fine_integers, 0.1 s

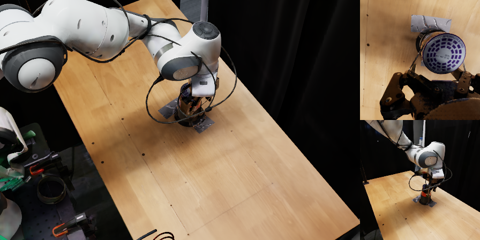R 677 68 89, -1 2 -100, 94 34 0, 81. Camera 295 -613 1157, 24 51 -83, 90 -43 -1
67667,6830,8876,-17887,-25524,-200,8147

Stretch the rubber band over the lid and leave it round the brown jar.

68342,5717,8838,-17313,-24710,-1194,6260
